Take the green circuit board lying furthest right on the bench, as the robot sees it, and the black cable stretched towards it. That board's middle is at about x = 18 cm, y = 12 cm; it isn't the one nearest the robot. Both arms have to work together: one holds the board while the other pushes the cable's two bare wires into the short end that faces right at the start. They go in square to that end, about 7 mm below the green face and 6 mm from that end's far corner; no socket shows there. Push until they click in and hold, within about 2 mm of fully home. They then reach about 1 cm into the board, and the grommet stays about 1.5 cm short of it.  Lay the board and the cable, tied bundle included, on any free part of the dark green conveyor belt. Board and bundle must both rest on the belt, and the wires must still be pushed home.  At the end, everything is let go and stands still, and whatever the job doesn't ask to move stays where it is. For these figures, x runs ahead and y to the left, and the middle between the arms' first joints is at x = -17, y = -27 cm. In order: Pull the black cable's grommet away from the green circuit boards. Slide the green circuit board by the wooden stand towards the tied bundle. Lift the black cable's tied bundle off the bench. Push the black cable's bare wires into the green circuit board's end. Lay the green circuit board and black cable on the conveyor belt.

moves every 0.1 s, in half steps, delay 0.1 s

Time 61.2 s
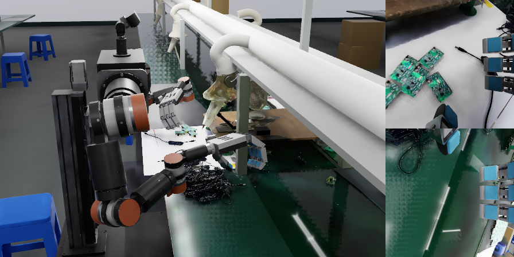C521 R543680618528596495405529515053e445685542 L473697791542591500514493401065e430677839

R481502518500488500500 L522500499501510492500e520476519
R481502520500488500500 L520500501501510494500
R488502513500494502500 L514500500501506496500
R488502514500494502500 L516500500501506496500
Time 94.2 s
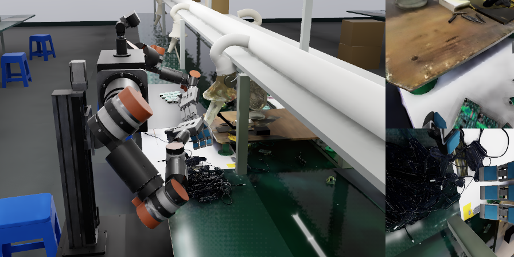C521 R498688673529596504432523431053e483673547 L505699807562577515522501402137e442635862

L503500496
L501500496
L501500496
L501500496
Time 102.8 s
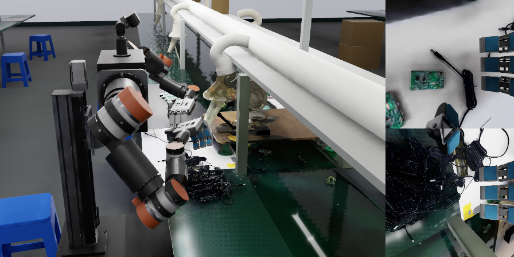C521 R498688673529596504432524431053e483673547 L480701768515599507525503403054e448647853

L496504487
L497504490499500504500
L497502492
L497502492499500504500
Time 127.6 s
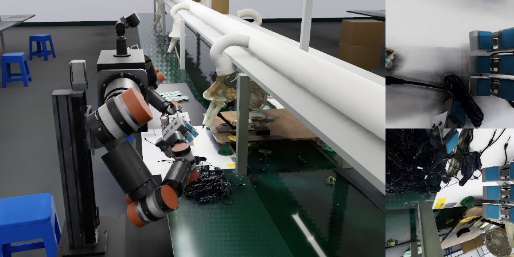C521 R491688675562576519477541412061e475679550 L479714748514599501559493420017e432664850

L500502500
hold
L500502500500500500496
hold
L500502500500500500491
L500500500500500500494
hold
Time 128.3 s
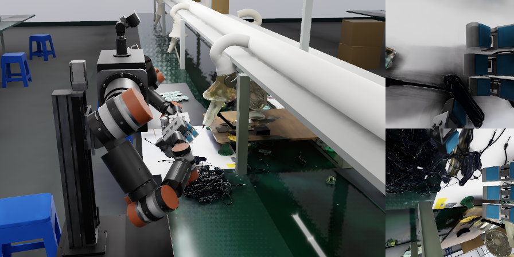C521 R491688675562576519477541412061e475679550 L479714748514599501559493420006e432664850

L500500500500500500505
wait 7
L500498500
L500494500
L500488498
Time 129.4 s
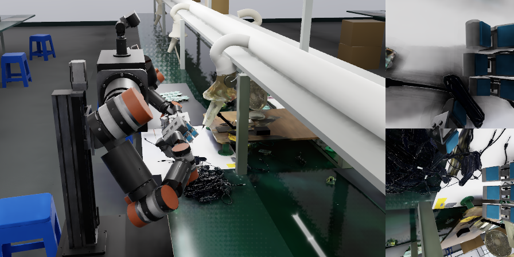C521 R491688675562576519477541412061e475679550 L479714748514599501559493420005e432663850

L501482496
L501484496
L501488496
L500494498
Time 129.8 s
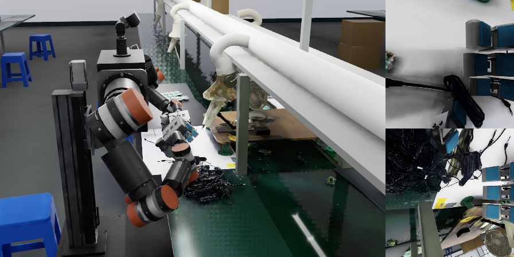C521 R491688675562576519477541412061e475679550 L479711747514599501559493420005e433662850

hold
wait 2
R498500500501496496500 L501492496
R496500501499492492500 L501484494
R494500503497490490500 L501478492
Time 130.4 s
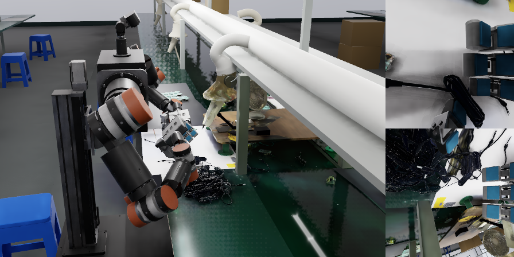C521 R490688674563575520479541411061e475679550 L479710747514599501559493420005e433662850

R492500503498488486500 L501476492500502500500
R492502501500488486500e495504505 L503474492
R494502501500490488500e493506507 L503478492498502498500
R494500501499490490505 L503478490
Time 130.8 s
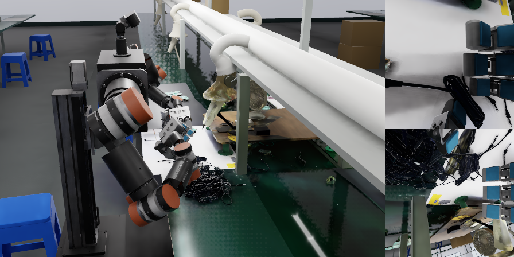C521 R489688675568569524490541409061e476679551 L479704745514599501558492419005e436660851

R494498501500490488505 L504474488
R496500501500490488500 L504474488
R494500501499490490500 L503474490
R494500501499490490500 L501474490
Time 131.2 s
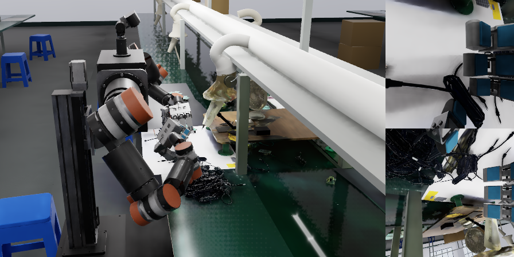C521 R488688675572563529500541409065e477679552 L480699742514599500558492419005e438659851

R496500501499492492500 L501482492
R496500501499494494500 L503482492498502498500
R494500501499492490500e497504508 L504478488
R494500501499490490500e495506507 L504476486
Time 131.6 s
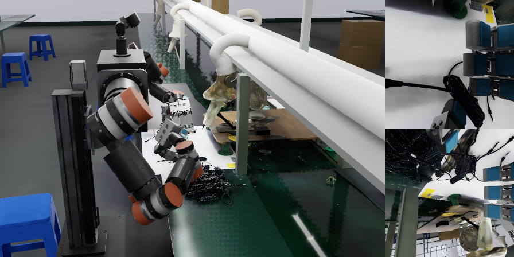C521 R486688675574559532507540409065e478678553 L480695741515599500557491419005e440657851

R496498501501492490500 L504474488
R496500501499492490500 L504474488
R494500501499490492500 L504476486
R496500501501494494500 L503486492
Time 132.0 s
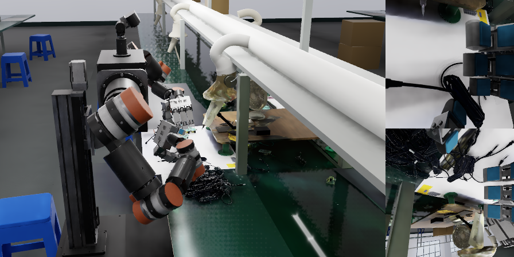C521 R485688676576554536516539409065e478679554 L481689738515599500557491419005e443655851

R496500501499494494507 L503486490498500498500
R494500501499492492507 L504480486
R496500501499492490500 L504476484
R494500501499492490500 L506476483498498498500
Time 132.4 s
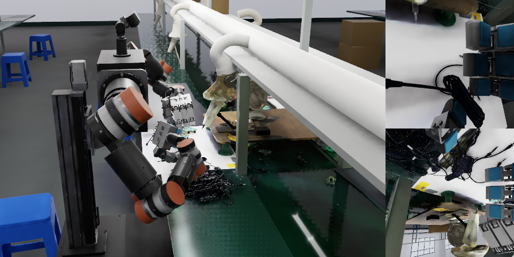C521 R485688676576551540522537410070e480678555 L482686735516599499557490419005e446654850

R494498501499490490500 L506478483
R494500501499490490500 L504478484
R498500502501494494500e493506507 L503484490
R496500501501494494500e493506507 L504486488498500498500
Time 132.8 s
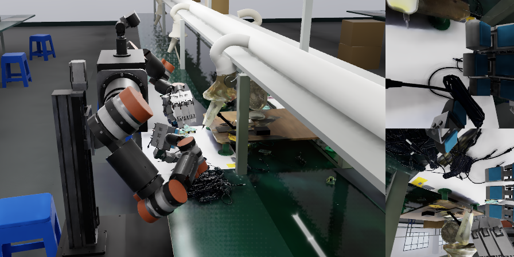C521 R484688676577546544529535411070e482677555 L483681732516599498558489419005e450652849

R494498501501492492500 L504482482
R494500501499492490500 L505480480498498498500
R494500501499492490500 L507480481
R494500501499490492500 L506480483
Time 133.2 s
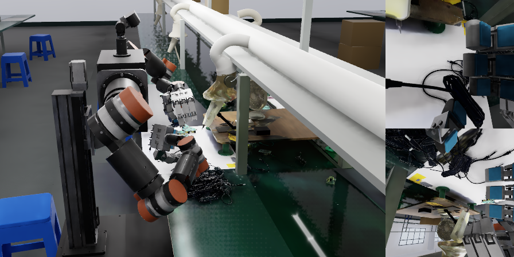C521 R483689676578542547535533412071e482677556 L484677729518598497559487420005e453651847

R496500501499490492500 L506480483498498498500
R496500501501494492500 L506484487
R496500501501494492506 L504484484
R494500501499492492506 L506482483
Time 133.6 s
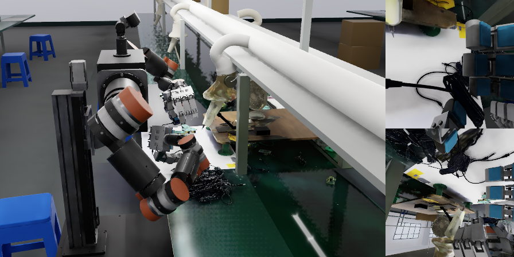C521 R482689677577537551542531414072e483676557 L485674725518598497560486421005e456649845

R494500501499490490500 L507480481501498496500
R494498501499490490500e501502510 L507480481
R494500501499492492500e501502510 L507480481
R494498501499492492500 L509480481498500498500
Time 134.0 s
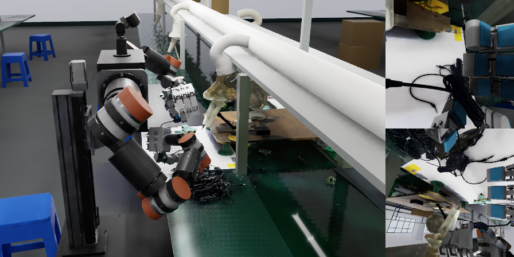C521 R481689677577534555548527417075e484676559 L486670722520598497560486421005e461646843

R496500499499494494500 L504488488
R496500501501492492500 L504488488
R494500501501490490500 L508484483500498500500
R494500501499490490500 L509482479498498498500
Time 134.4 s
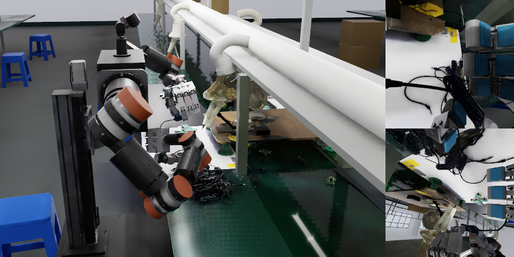C521 R480689677575529559554524419075e486675560 L488666718520598496560485422005e464644841

R494500501499490490500 L509482479
R494498501499492490500 L509482481500498498500
R494500501499492492500 L506482483
R496500501501494496500e495506507 L503490490
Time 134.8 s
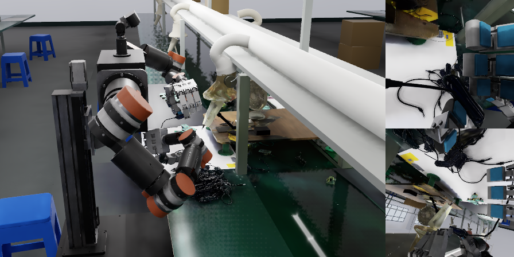C521 R479689677574524563560519422075e488674561 L489662714522598496561483423005e469640838

R496500501501494494506e495506509 L505492491
R494498501499492492507 L506490487498498500500
R494498499499492492500 L506488487
R496500501501494494500 L504490488
